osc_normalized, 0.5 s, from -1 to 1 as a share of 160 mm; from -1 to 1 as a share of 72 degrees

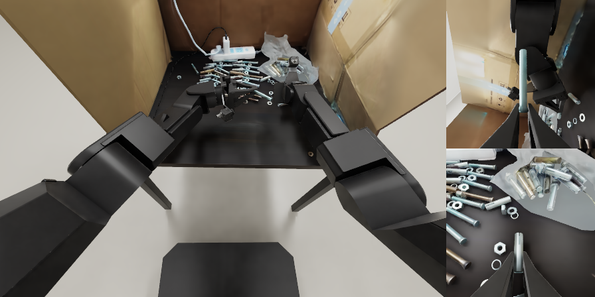R 760 -191 36, 77 5 -64, 5 -100 -1, 10. L 654 -65 140, 12 -99 11, -19 -13 -97, 9. Base. Camera 220 25 555, 50 0 -87, -1 -100 0

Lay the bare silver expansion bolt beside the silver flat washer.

[0.006, -0.017, -0.069, -0.003, 0.002, -0.003, 1.00, 0.000, 0.000, 0.000, 0.000, 0.000, 0.000, 1.00, 0.000, 0.000, 0.000]
